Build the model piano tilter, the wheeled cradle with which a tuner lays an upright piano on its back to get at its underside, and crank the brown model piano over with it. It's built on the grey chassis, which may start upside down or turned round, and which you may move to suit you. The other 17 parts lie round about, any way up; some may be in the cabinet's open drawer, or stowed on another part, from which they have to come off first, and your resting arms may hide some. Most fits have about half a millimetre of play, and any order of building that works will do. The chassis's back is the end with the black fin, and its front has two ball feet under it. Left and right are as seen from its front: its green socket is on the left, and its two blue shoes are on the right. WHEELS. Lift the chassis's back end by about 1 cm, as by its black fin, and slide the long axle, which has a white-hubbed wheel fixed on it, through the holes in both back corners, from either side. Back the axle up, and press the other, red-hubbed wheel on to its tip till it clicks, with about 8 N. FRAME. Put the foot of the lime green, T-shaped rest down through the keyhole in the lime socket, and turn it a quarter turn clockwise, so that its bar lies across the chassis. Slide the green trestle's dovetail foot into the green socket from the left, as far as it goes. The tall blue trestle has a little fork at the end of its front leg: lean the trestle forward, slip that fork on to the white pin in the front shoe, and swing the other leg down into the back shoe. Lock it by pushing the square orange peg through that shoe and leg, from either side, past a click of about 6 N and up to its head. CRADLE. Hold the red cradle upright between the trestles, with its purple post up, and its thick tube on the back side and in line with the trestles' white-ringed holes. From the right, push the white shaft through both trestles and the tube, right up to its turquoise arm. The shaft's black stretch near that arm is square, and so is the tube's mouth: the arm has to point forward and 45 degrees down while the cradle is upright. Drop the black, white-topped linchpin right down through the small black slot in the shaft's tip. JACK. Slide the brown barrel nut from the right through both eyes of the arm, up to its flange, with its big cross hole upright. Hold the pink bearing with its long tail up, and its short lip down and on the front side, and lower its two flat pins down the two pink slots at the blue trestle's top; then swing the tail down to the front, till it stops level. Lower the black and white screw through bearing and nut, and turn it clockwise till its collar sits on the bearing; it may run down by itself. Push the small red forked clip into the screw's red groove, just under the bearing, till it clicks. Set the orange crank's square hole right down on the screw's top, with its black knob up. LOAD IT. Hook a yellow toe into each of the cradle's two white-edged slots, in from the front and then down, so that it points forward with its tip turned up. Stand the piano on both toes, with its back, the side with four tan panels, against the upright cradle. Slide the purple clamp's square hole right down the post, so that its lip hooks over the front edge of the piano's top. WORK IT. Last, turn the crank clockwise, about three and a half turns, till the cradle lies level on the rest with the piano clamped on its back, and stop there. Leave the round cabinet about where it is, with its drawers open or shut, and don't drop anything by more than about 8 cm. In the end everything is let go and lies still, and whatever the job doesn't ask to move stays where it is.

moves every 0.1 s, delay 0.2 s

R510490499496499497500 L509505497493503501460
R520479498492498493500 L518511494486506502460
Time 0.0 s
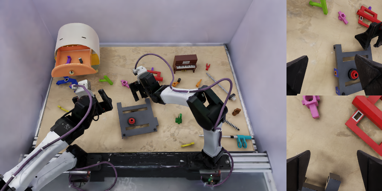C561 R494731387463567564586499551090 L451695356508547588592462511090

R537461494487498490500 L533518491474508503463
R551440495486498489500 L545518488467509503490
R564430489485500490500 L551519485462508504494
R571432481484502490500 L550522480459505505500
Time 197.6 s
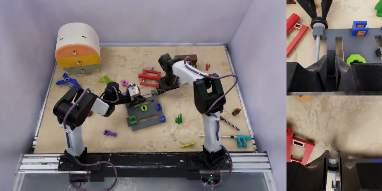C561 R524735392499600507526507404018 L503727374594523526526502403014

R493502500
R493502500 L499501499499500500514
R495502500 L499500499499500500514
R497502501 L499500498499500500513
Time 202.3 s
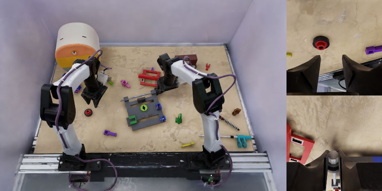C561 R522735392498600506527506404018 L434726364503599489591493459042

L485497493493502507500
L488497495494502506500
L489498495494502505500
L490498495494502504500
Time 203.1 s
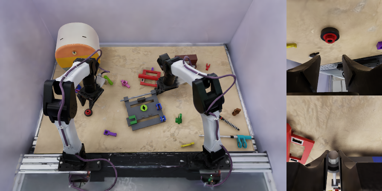C561 R522735392498600506527506404018 L428727361492597479591499459042

hold
hold
hold
hold
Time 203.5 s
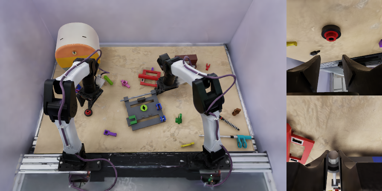C561 R522735392498600506527506404018 L427727361491597477591498458042

L501508500
L500515499
L500515499
L500520497
L500521497
L500521497
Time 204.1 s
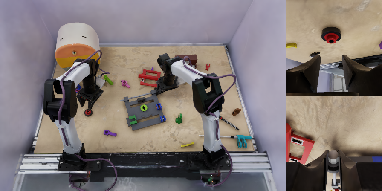C561 R522735392498600506527506404018 L427729361491597478591499458042

L499520498
L499517499
L499516499
L500516498
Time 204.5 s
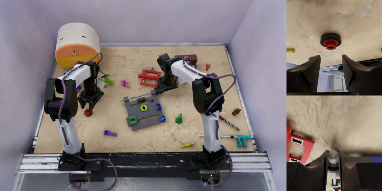C561 R522735392498600506527506404018 L427733360491597477591498458042

L500516497
L500515496
L500512497
L500509497
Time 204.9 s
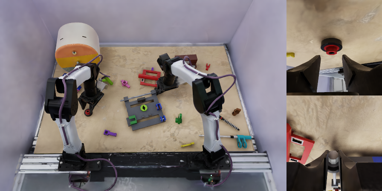C561 R522735392498600506527506404018 L427736360491597478591498458042

L500507498
L500506497
L500506496
L500506496
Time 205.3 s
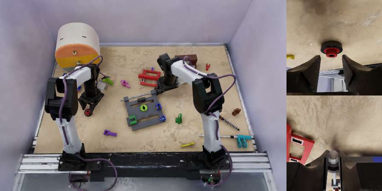C561 R522735392498600506527506404018 L427737360491597478591499458042

L500505497
L500503499
hold
hold
